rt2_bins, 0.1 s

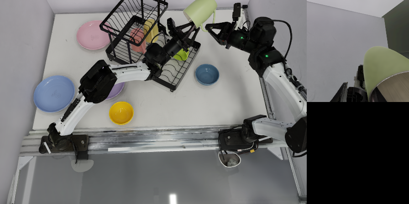R 322 -209 363, 61 78 -14, -27 37 89, 14. L 367 -168 322, 46 -75 48, -14 47 87, 35. Camera -240 3 1009, 40 0 -92, -4 -100 -2

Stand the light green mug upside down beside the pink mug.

0 128 128 127 128 129 128 255 125 135 130 129 128 128 162
